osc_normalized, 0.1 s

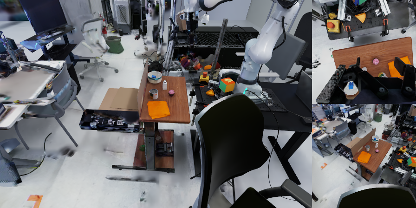R 423 0 392, -16 3 -99, 13 99 1, 75. Camera 545 1175 827, 8 -77 -63, -99 -11 0

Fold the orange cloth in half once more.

[0.017, 0.035, -0.028, -0.001, -0.005, 0.009, -0.70]
